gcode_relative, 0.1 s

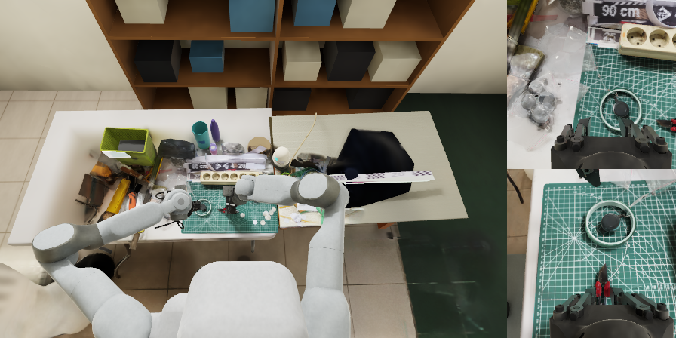R 471 62 15, 0 34 -94, 100 -1 0, 22. L 461 205 96, 30 4 -95, 13 -99 0, 43. Camera 59 -45 1292, 44 -2 -90, -1 -100 1

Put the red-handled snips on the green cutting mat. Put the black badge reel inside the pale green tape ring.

T1 G91 G1 X-0.8 Y0.4 Z0.6 A0.2 B0.1 C0.3 S38.6
T2 G91 G1 X-3.0 Y8.5 Z9.9 A0.0 B0.0 C0.0 S43.7
